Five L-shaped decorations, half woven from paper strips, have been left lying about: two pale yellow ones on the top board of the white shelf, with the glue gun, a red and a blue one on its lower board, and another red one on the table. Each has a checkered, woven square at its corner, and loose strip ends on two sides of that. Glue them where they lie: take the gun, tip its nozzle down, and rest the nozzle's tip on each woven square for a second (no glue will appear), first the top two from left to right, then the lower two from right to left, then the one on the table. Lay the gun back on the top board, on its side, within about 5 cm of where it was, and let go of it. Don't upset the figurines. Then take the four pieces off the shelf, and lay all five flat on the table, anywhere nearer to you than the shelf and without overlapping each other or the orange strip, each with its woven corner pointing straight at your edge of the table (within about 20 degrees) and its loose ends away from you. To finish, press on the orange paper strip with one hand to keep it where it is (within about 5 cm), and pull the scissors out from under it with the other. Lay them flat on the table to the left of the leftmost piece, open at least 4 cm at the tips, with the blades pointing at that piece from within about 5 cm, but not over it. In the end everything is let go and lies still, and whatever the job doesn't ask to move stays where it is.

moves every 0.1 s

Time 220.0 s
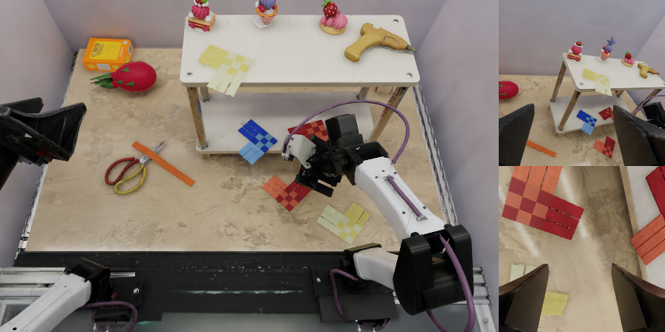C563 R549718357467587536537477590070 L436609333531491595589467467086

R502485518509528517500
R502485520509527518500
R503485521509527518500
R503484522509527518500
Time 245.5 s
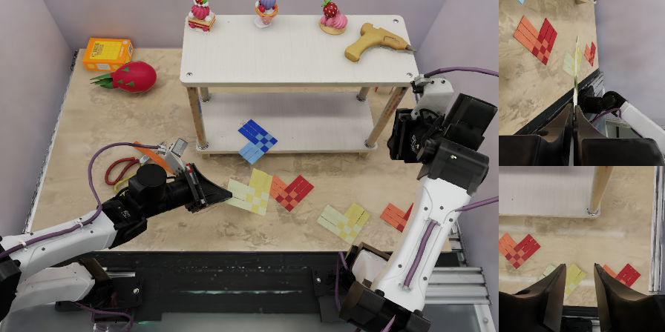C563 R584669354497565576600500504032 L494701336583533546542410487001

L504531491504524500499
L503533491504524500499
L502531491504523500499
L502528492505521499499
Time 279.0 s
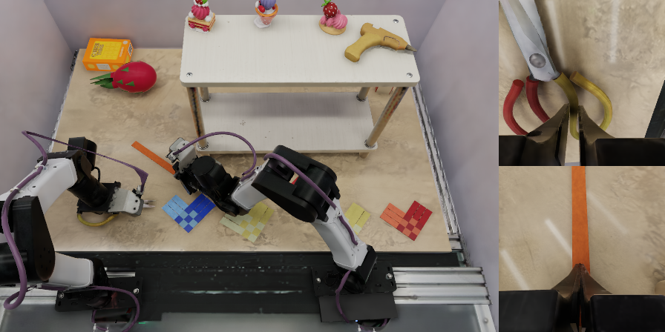C563 R454735369426536557561500579000 L410736337515599497489499401009

R489470506505500509500 L507510502
R490472506505500508500 L506509501
R493479504504500507500 L506508501
R496488502503500504500 L506507501
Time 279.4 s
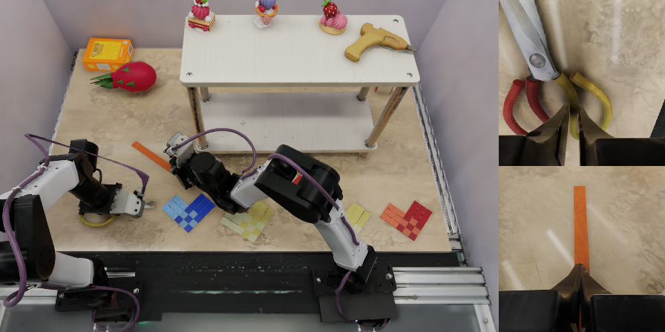C563 R451728370424529558561501579000 L410738337515599498488500401009

R499497501 L506506501
L506505500
R501504499 L506504499
R501505499 L506503499
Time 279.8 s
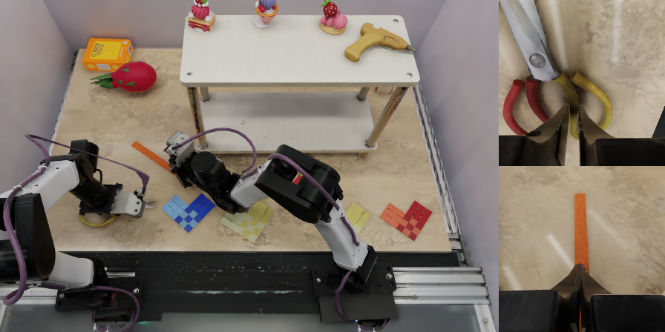C563 R451727371423526559561501579000 L410738337515599498488500401009

R501505499 L506503499
R501505499 L506503499
R501505499 L505502499
R501504499 L505502499
R501504499 L505502499
R501505499 L505502499
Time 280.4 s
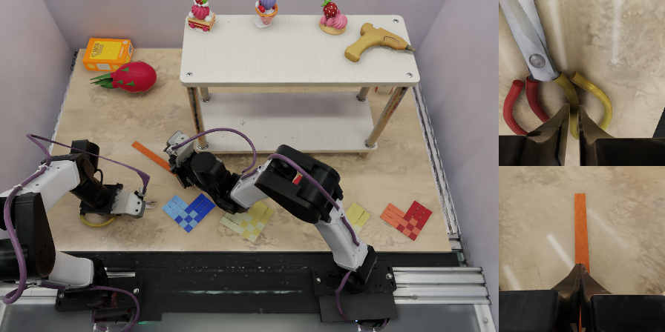C563 R451727370423526559561501579000 L410738337515599498488500401009

R501504499 L505502499
R501504499 L505502499
R501504499 L505502499
R501504500 L505502499
R501504500 L505502499
R501504500 L505501499
R508501498499501499500 L505500499499500498506
R514498495 L504499499
R528494491498504499514 L504499499499500498514
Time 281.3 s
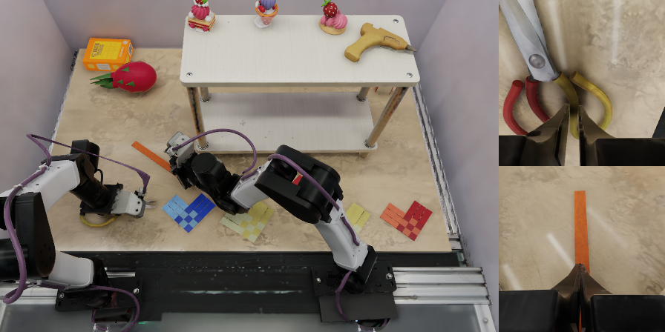C563 R452728370424528559561501579000 L410739337515599498489499401010

R539487488498506499506 L504500500
R538479491499507501505 L504499501
R538474495500509502500 L500498501
R541478497499509502505 L498498501
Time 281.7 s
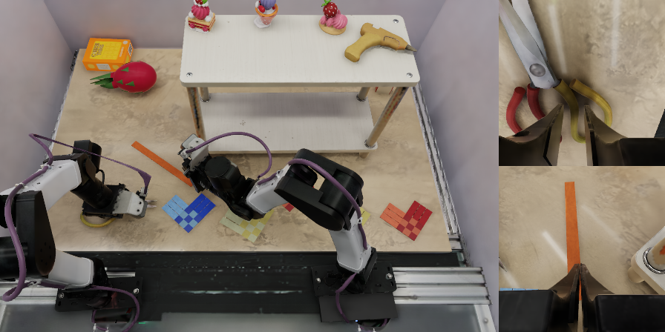C563 R462722366427528562565500576002 L412739337517598497488499401022

R546486496498510500506 L498498501
R550489497497510500513 L498498501501500501514
R552489503497511500510 L498498501501500501514
R553491505497512500508 L498498501501500500510
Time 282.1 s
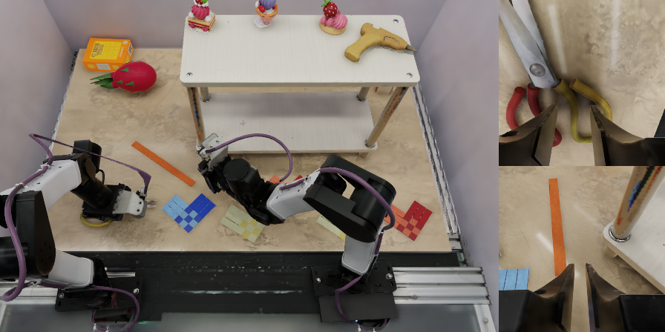C563 R475717365432528568571500571014 L412739337517598497488499401036

R553492506497512500510 L498498501501500500516
R552494504497511499509 L498498501501500500515
R552496504497511499507 L499499501501500501512
R553497504497511499510 L499499498499500501518
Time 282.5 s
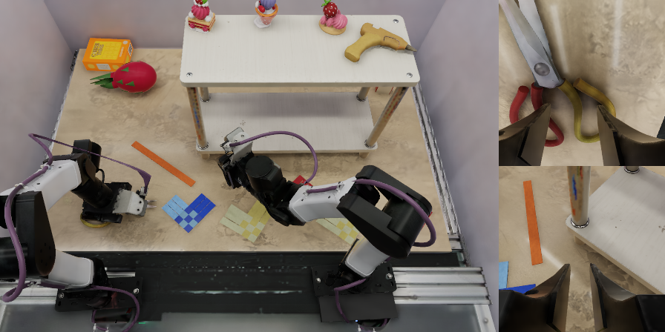C563 R489712366439527575578500563024 L412739338517598498488500401052

R553498503497511499510 L499499498499500501517
R553499502497511499507 L498500498499500501513
R553500501497511499507 L498501496498500501517
R553501501497511499506 L499501496498500501516
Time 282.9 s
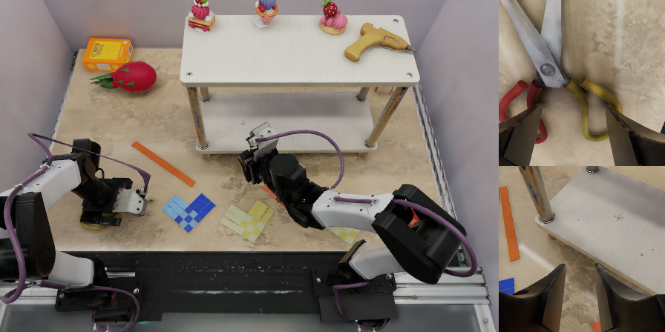C563 R504707368447525581584501555035 L412738339517598500488502401075

R552503501496511498505 L499501496498500501512
R551504500496510498500 L499502493497500501505
R550505499496510498500 L498503493497499501500
R543509497496507498500 L498503493497499501500
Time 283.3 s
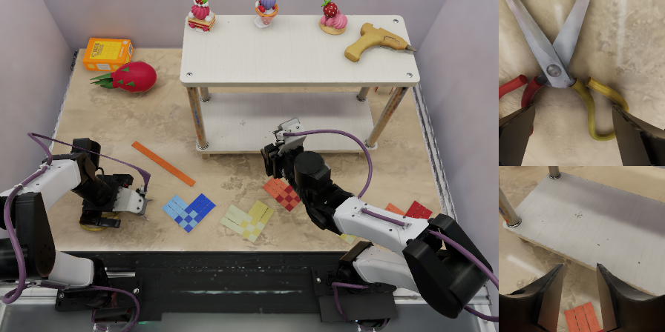C563 R520702370458522588590501543038 L412738339518598500488503401084

R535512495495505497500 L499503492497500501500
R527514495495503497500 L500503493497500500500
R517516494494501497500 L500503493497500500491
R510517494495500497500 L499503493497499500491
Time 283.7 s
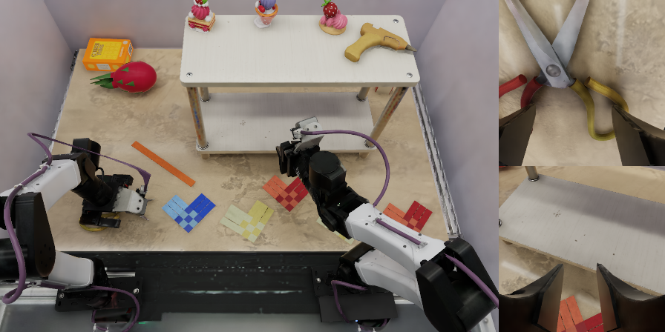C563 R528701371463523590593502537038 L411738338517599499488501401079

R504518494495498497500 L500503493497500500493
R502517495495498497500 L501502498
R502515495496498498500 L501502499
R502514496496499498500 L501502499
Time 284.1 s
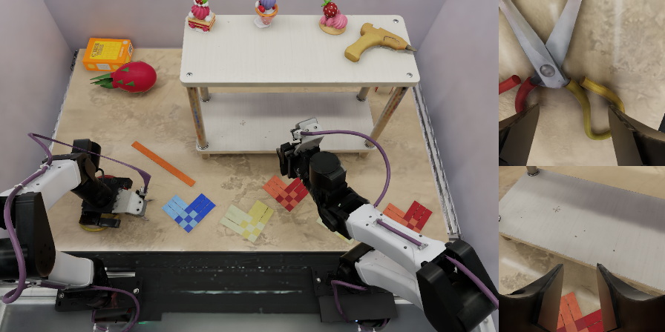C563 R528702370463525589593502538038 L411738338516599498488500401075

R502512497497499498500 L501499499
R501508498 L501496499
R500504499 L501490499
R500502500 L501483499
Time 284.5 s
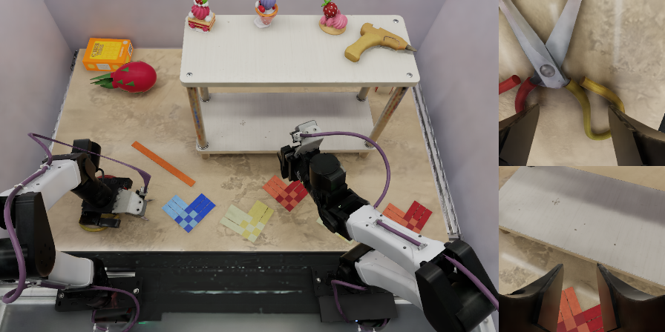C563 R528704369462527589592501539038 L411738337516599497488499401075

L501470499
L500457503
L500447511505500500500
L500446519509500500500
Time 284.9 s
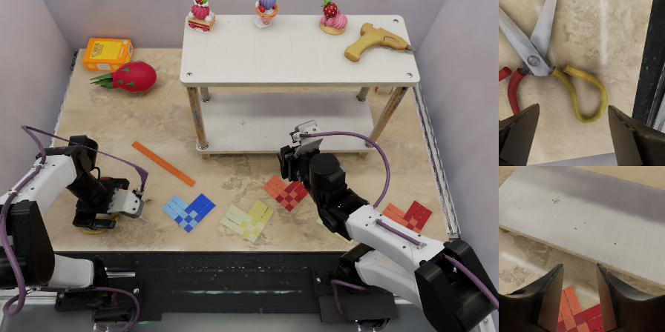C563 R528705369462527589592501539038 L411730333516598490488492401075

L501452518509500499500
L501460516508500499500
L501468516508500499500
L501471518509500499500
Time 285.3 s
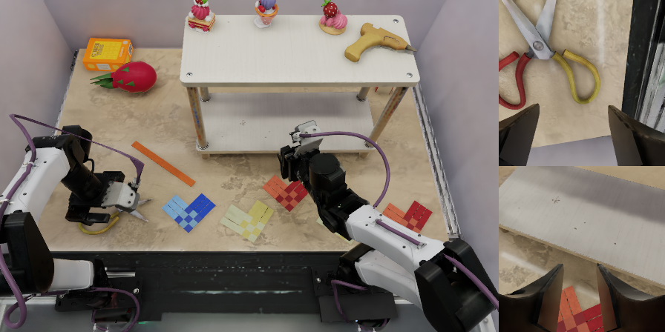C563 R528705369462528589592501539038 L411721332516598488488490401075

L501473520511500499500
L501474521512500499500
L501474523512500499500
L501475523512500499500
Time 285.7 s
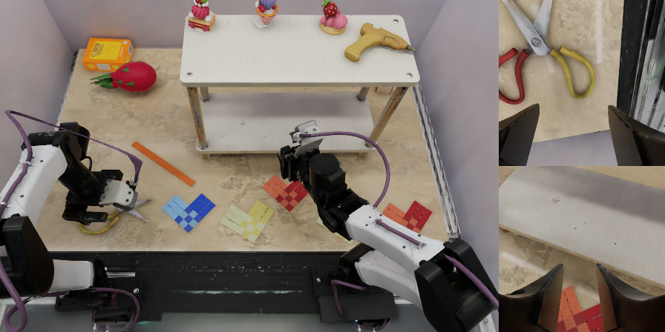C563 R528705369462528589592501539038 L411718332516598487488489401075

L501475524512500499500
L501477523512501499500
L501480522512501499500
L501483522512501499500
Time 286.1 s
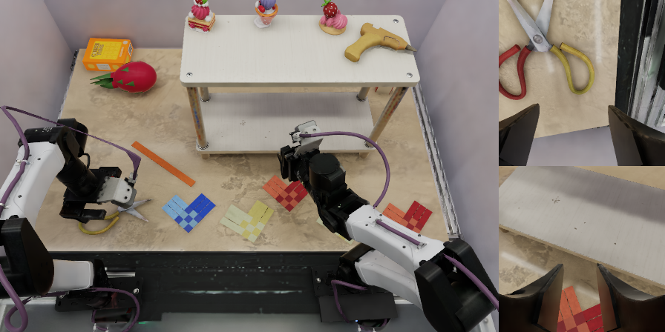C563 R528705369462528589592501539038 L411715332516598487488488401075

L501485523513501499500
L501485524513501499500
L501485525514501500500
L501485525514501499500
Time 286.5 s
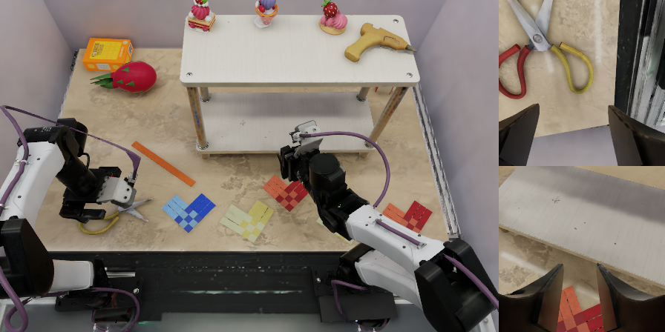C563 R528705369462528589592501539038 L411714332516598488488490401075

L501487523513500499500
L501492518509500499500
L502498512505500499500
L502501507
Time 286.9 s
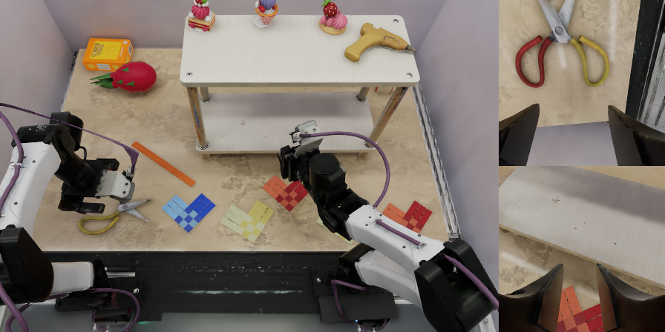C563 R528705369462528589592501539038 L411711337516599497488499401075

L502502504
L502501501
L501501500
hold
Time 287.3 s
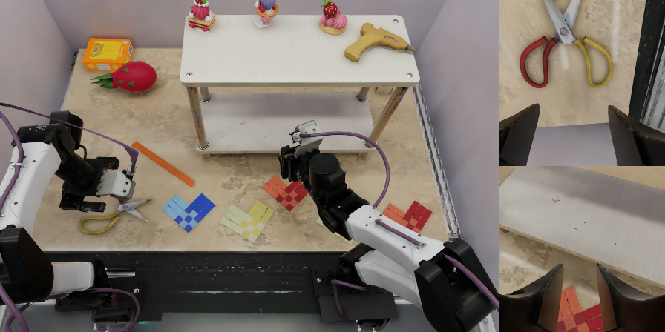C563 R528705369462528588592501539038 L411711338517599498488500401075

hold
hold
hold
hold
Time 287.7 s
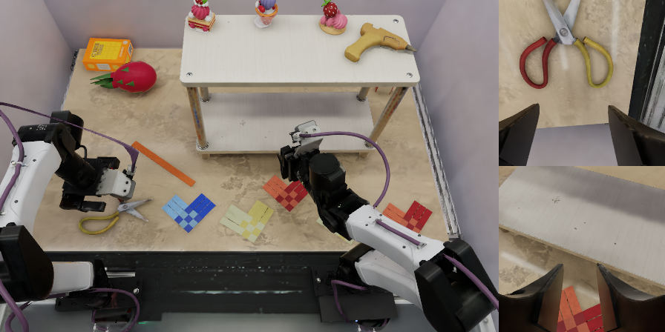C563 R528705369462528588592501539038 L411711338517599498488500401075

hold
hold
hold
hold
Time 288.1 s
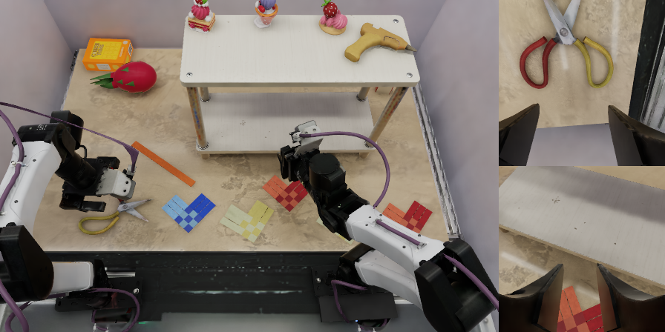C563 R528705369462528588592501539038 L411711338517599498488500401075

hold
hold
hold
hold
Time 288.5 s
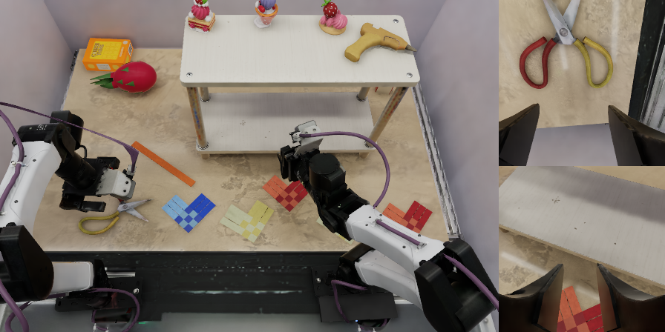C563 R528705369462528588592501539038 L411711338517599498488500401075

hold
hold
hold
hold
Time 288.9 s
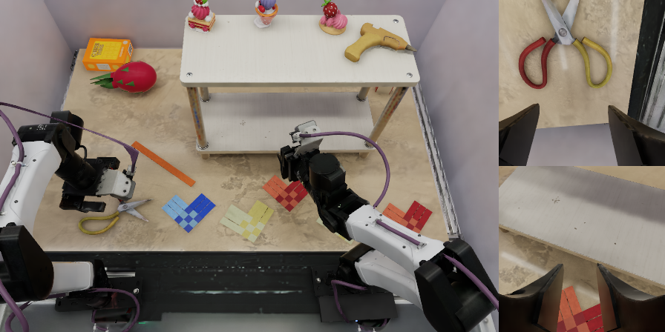C563 R528705369462528588592501539038 L411711337517599497488499401075

done
